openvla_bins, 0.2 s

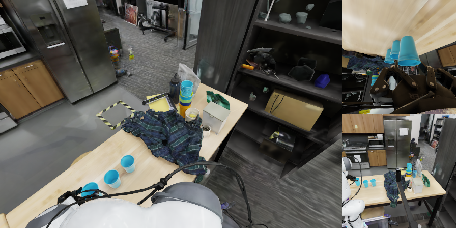R -359 338 697, 8 -5 100, -99 -10 8, 73. Camera 904, 1 -68 -73

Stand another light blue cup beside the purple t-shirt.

128 137 137 128 128 128 172
